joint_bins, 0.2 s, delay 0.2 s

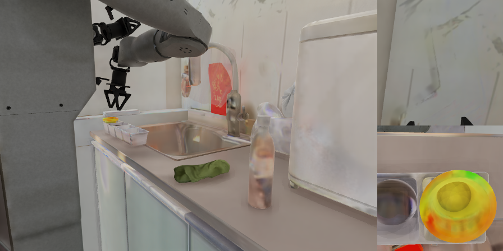R joints -69 4 96 91 10 -3 85, 291 293 883, -20 -1 -98, -6 100 0, 87. L joints -21 23 15 -150 35 18 -27, 417 347 1220, 93 21 30, 17 -97 16, 30. Camera -10 -785 1002, 51 84 -18, 85 -52 0

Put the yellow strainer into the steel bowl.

128 128 128 128 128 128 128 248 128 128 128 128 128 128 128 84
